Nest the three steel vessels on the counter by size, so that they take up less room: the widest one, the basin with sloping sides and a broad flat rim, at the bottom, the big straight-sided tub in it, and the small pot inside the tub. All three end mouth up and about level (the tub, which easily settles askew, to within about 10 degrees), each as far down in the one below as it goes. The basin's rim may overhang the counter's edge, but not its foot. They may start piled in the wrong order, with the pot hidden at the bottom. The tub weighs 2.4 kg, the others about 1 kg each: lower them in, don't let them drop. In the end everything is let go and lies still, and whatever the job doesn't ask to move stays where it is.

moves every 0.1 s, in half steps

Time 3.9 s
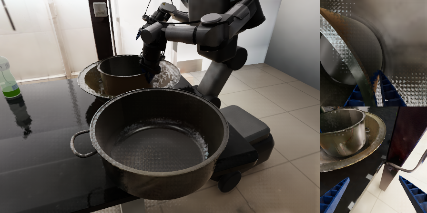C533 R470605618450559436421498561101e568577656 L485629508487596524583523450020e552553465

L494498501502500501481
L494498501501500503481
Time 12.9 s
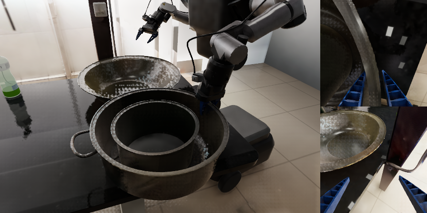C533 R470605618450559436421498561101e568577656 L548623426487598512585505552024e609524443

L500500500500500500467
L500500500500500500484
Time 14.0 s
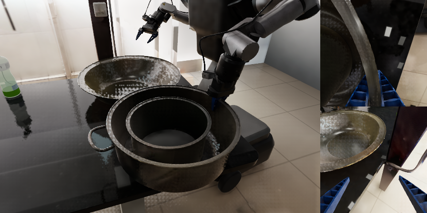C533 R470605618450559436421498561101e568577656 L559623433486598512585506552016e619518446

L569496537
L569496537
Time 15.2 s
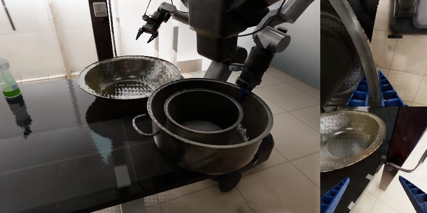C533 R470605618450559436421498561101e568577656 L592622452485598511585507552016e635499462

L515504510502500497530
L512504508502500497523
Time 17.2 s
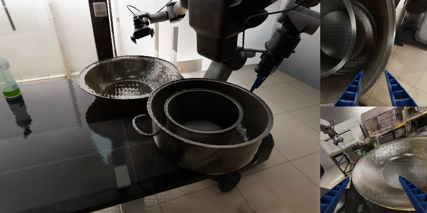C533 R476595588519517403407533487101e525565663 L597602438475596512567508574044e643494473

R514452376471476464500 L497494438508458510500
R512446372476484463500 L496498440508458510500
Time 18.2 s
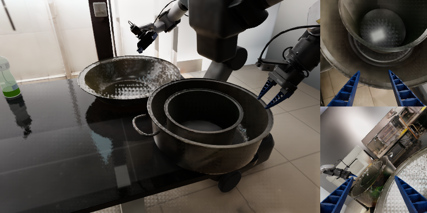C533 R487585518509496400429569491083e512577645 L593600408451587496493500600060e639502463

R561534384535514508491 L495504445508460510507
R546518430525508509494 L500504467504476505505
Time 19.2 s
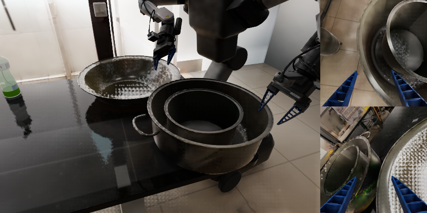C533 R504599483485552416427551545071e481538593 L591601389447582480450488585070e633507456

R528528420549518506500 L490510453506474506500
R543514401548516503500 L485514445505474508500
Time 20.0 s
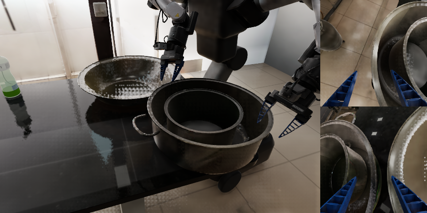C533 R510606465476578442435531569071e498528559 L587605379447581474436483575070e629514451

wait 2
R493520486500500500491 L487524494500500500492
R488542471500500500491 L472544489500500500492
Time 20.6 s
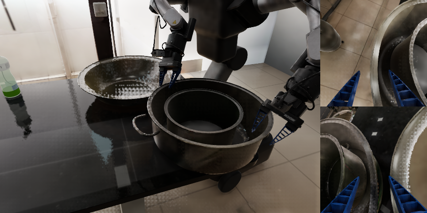C533 R508613459476577442434531569057e501533556 L582614376447580473436483575056e625520448

R488548471501500498486 L473546487500500500486
R491538477501500498490 L478536490500500500491
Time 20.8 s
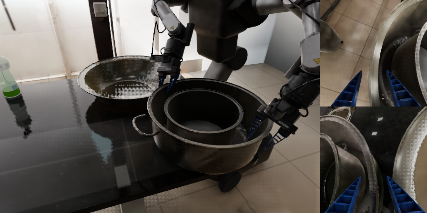C533 R507617457476578442434531569051e503536554 L579617375447580473436482575050e623523446

R495522490500500500460 L490518493500500500460
R499510497500500500460 L497506498500502500460
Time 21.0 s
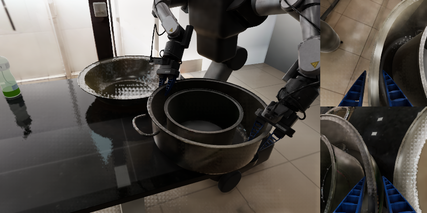C533 R506619455476578442434531569033e504538553 L578620375447580474436482575033e621525445

R502504501501500498467 L501498498500500500467
R499504504503500499484 L501500498498500499484
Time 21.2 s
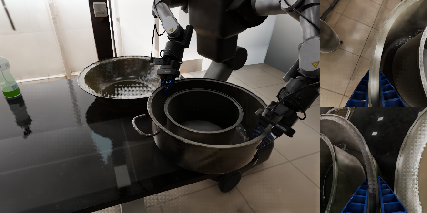C533 R506619455476578442434531569016e504538553 L578620375447580474436482575017e621525445

R501504503502500501484 L501500498498500499483
R501504503500500500484e498510503 L501500498498500499483
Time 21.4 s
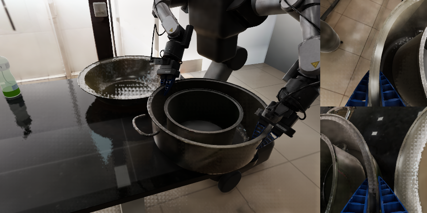C533 R506619455476578442434531569016e504538553 L578620375447580473436482575017e621525445

R501494503e495506504 L501490498
R501486503 L501482498
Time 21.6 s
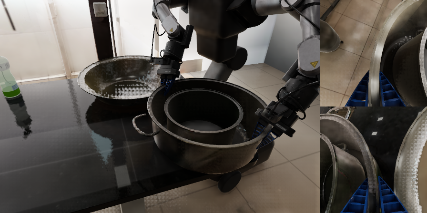C533 R506619455476578442434531569016e504539553 L578620375447581474436483575017e622525446

R499472502 L501468498
R496456495 L499454494
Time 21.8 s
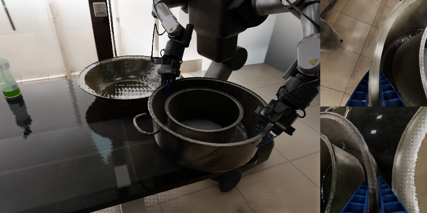C533 R507618457477579444435530570017e503538554 L579619377448582475436483575017e622523446

R493452488 L496452488
R493454486 L495458482
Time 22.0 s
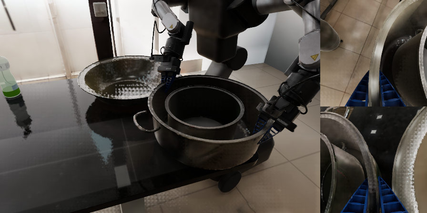C533 R507616457477579444435530569017e503536554 L579616377448582475437483575017e623521447

R493468488 L495472485
R494474487 L497476486
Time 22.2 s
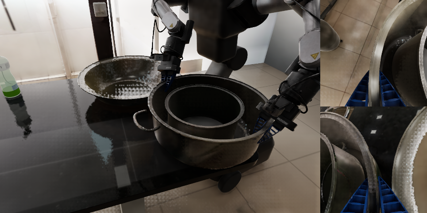C533 R507615457477579444435530569017e503536554 L579615377448582475437482575017e623521447

R493476486 L497478486
R493476486 L497478486
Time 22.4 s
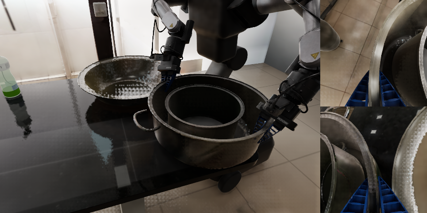C533 R507615457477579444435530569017e503536554 L579615377448582475437483575017e623521447

R493476486 L495480485
R493476486 L495480485
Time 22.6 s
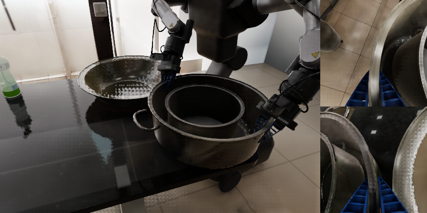C533 R507614456477579443434530569017e503536554 L579614376448581475437483575017e623521447

R495482490 L496484488
R497488493 L498490492
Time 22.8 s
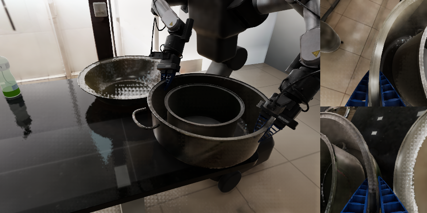C533 R506613456476578442434531569017e503535554 L578613376447581474436483575017e624520447

R499494497 L502496494
R499496497 L501496496
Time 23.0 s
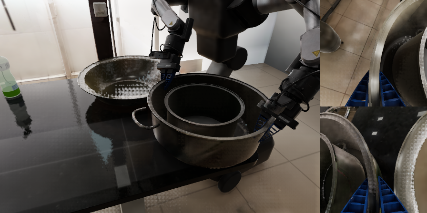C533 R506612455476578442434531569016e503535554 L578613375447581474436483575017e624520447

hold
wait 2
R500476500 L501474498
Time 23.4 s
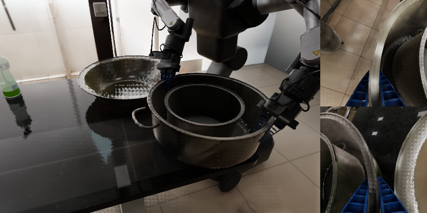C533 R506612455476578442434531569016e503535554 L578613375447581473436483575017e624520447

R500450500 L501450498
R498428499 L499428497
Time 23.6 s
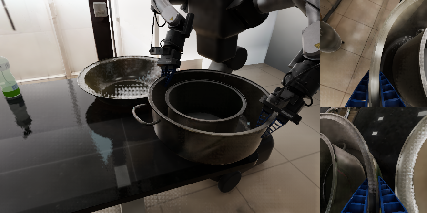C533 R507608455477578442434532569016e502532554 L579608375448581474436483575017e625518448

R496424499 L497424498
R496422502 L496420499
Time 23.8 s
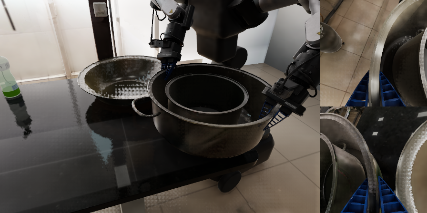C533 R507598455477578442434532569016e502527555 L579599375448581474436483575017e627514450

R495420504 L494420501
R487420520501504503490 L479420510499504502490
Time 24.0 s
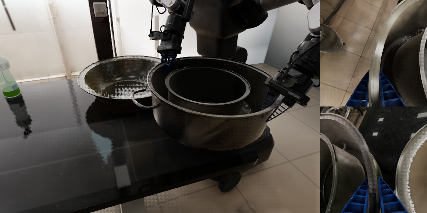C533 R506590456476578442435531569016e501523557 L578591376448581474436483575017e629511452

R481422533501506503490e479468529 L467422517500506500490
R466444559502510501490e461480549 L439442535499510502490
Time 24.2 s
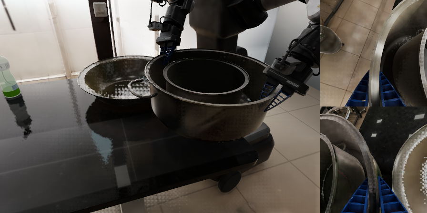C533 R504583460474578443436531570016e499519560 L574584378447581475438483576017e630509454

R457466577500512500490 L420460546499514502490
R449490593501514498490 L407484559499516502490
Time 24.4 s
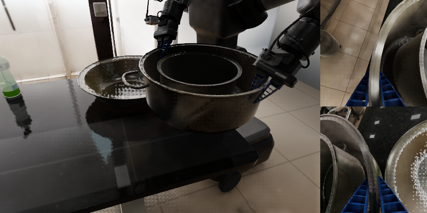C533 R501580466473578443439531572016e495518565 L569581381446581477440483578017e631507454

R448500598500514500490 L403494561499516502490
R448506598500516500490 L402498563499516502490
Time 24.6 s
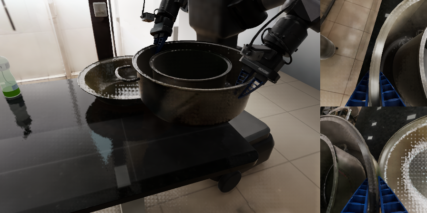C533 R495579477469577445443532576016e489516574 L557581389445581480445483582017e630507454

R450508599502514501490 L402498563499518502490
R451508597502514501490e466514578 L401498564499518502490
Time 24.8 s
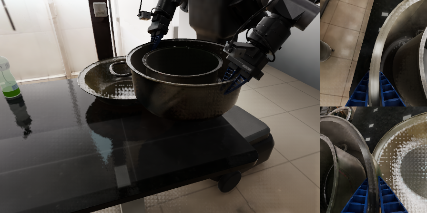C533 R492579484467577446446532578016e487515580 L551581394444581483448482584017e629507454

R451508597503516499490e470518579 L401498564499516502490
R452508595503516499490 L401496564499516502490
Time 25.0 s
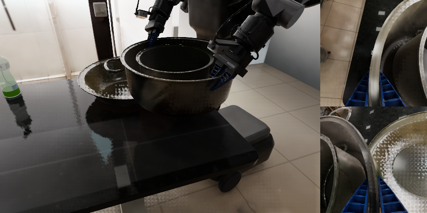C533 R486579496464578448451532581016e483517590 L539581402444581486453482587017e626509452

R452506595503516499490 L399496563499518502490
R453504594502516501490 L400494566499518502490
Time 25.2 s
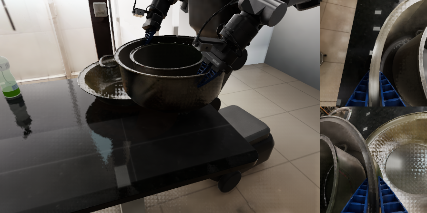C533 R482579504461578450455532584016e482516598 L530581408443581489458482589017e623511449

R455506595502516501490 L402494567496516502490
R456506593503514499490e496512583 L402494567496516502490
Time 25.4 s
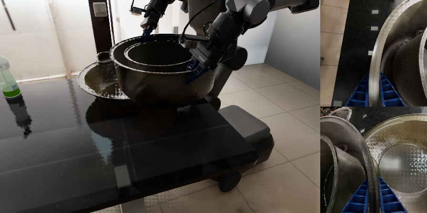C533 R477579513459577452459532586016e481516606 L521581415443581492462483591017e618514447

R456506590503514499490e500514584 L402494567499518502490e444550473
R458508590501516498490 L402494567499518502490e435556475
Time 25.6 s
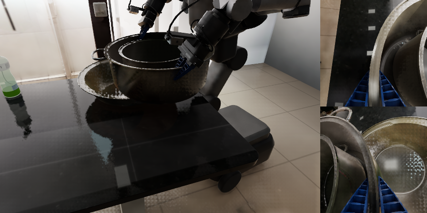C533 R473579522457578454464532588016e482517615 L511581421442582495467483593017e612518445

R460508591503516499490 L403496568501516503490
R458508590503514499490 L404496571499516502490
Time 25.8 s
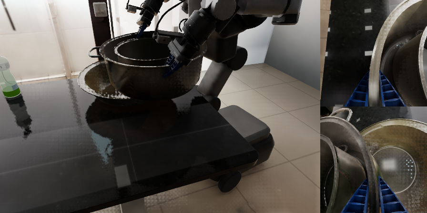C533 R469579530455578456468532589016e483517623 L503581428442582498471482594017e605523443

R459506588502514501490 L402492570498516503490
R461506586503516499490 L402492570498516503490
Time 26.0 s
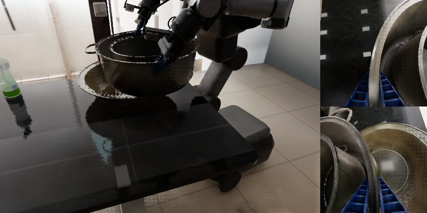C533 R465579538452577459472532591016e486516631 L493581434442581501476482595017e597526442

R463508586503514499490 L407496570499516502490
R463508586501514498490e537502572 L405494572498516503490
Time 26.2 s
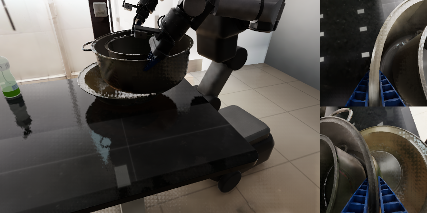C533 R461579546450577461476532592016e489515638 L484581441442581504481482596017e588529443

R463508586501516498490e539502568 L404494574498516503490e406530520
R464510584501516498490 L407496573497516501490e405530529
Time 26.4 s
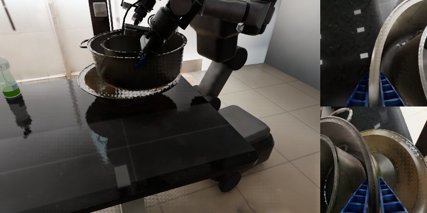C533 R457579554449577463481532593016e493515644 L476582448442581506485482597017e579531445

R464510581503514499490 L408496572499516502490
R466518578503514499490 L412502569498514503490
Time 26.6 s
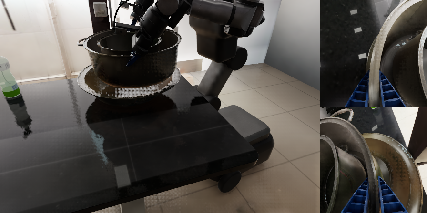C533 R454579559447577464484532593016e497514648 L469582453443581509489482598017e572533448

R468532575504514498490 L418512568498514503490
R475552565502512497490 L431534558499512502490
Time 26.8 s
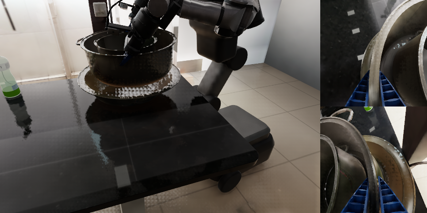C533 R451581566446577467488532594016e500514652 L461584459443581511493482598017e564535452

R478564555502510497490 L441546550498510503490
R490576537504506498490 L464560534497508501490
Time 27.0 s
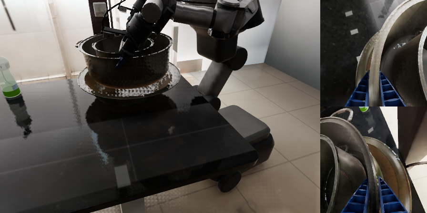C533 R448587571444577468491532594016e502514654 L455590463442581513496482598017e559538456

R498584525504504498490 L481566521497506501490
R506578513 L493562510
